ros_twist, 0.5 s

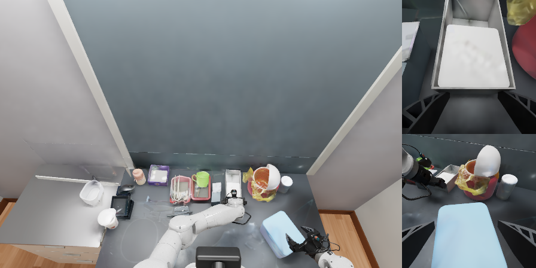R 265 -411 229, 76 31 -57, 39 -92 1, 89. L 506 -150 43, 56 -10 -82, -2 -99 11, 80. Camera -61 47 1329, 65 2 -76, 3 -100 1

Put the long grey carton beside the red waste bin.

right_twist: {linear: {x: 0.000, y: 0.000, z: 0.000}, angular: {x: 0.00, y: 0.00, z: 0.00}}
right_gripper: {position: 0.089}
left_twist: {linear: {x: 0.016, y: -0.003, z: 0.000}, angular: {x: 0.01, y: 0.00, z: 0.02}}
left_gripper: {position: 0.080}
